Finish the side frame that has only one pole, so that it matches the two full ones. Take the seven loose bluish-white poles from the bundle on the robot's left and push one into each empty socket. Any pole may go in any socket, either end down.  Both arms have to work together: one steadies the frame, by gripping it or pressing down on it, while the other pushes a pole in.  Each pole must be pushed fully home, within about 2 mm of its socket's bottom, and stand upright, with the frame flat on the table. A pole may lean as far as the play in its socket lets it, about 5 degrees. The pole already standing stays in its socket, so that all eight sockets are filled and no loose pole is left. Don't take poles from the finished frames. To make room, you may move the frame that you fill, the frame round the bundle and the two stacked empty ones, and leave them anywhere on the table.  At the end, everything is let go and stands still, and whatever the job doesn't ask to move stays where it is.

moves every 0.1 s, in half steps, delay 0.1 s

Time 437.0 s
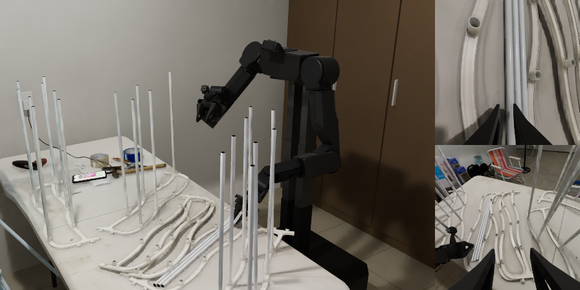C520 R484640697462548421411504546041e486656798 L516727641443578474422460548016e614675675

R498484499 L480484501
R499492502 L487490498
R499496502 L496496499
R497496501
hold
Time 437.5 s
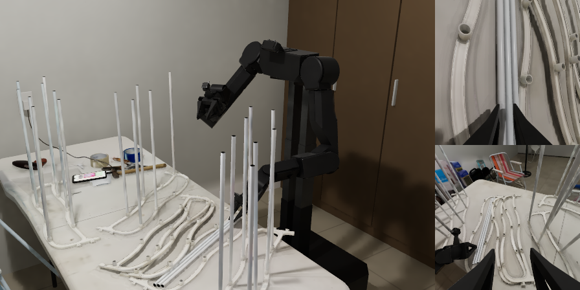C520 R484637697462546420411504545041e485656797 L513725641442577474423458548016e613676675

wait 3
L504508501
L509516501
L512524503
L516532506
L514530507
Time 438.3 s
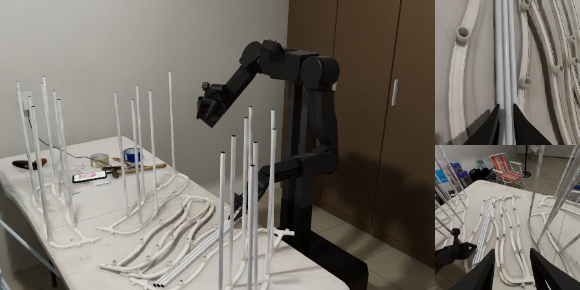C520 R484637697462545420411504545041e485656797 L512725640440575473424457548016e613676675

L514528512
L514528512
L514528514
L517528514
L519528515
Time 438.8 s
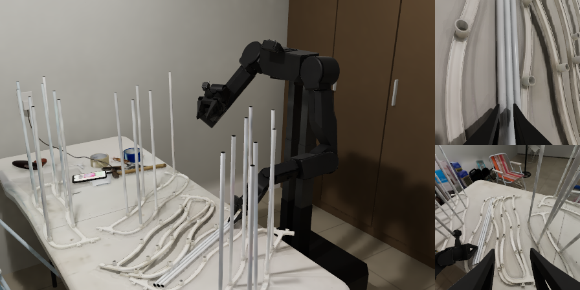C520 R484637697462545420411504545041e485656797 L512727641440575473424457548016e612676676

L520526513
L518524512
L517520511
L515518510
L515518510
